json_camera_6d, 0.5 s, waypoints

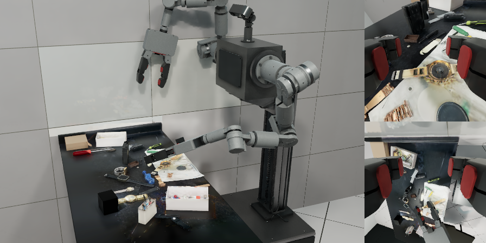R -178 -218 2203, -25 94 22, 90 14 42, 106. L -133 173 1923, -79 30 53, 52 -11 84, 106. Camera 870, 0 -94 -34
{"right": {"position": [-0.178, -0.218, 2.203], "rotation": [-0.366, -0.304, 0.880, 0.895, 0.144, 0.422], "gripper": 0.106}, "left": {"position": [-0.133, 0.173, 1.923], "rotation": [-0.314, -0.947, 0.075, 0.525, -0.107, 0.844], "gripper": 0.106}}

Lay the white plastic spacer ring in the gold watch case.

{"right": {"position": [-0.180, -0.220, 2.203], "rotation": [-0.366, -0.304, 0.880, 0.895, 0.145, 0.422], "gripper": 0.106}, "left": {"position": [-0.135, 0.176, 1.924], "rotation": [-0.315, -0.946, 0.077, 0.522, -0.105, 0.846], "gripper": 0.106}}
